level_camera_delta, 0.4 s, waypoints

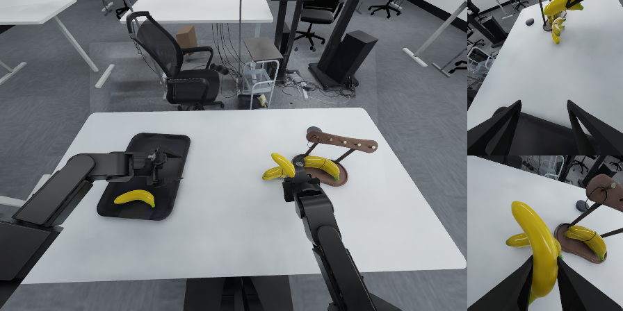R 208 489 198, 8 67 74, 97 -22 9, 34. L -190 464 224, 73 62 29, 16 25 -95, 74. Base. Camera 626, 0 86 51, 100 0 0

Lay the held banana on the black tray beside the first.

R394503555504457491466 L585491524509507497501 B500500500
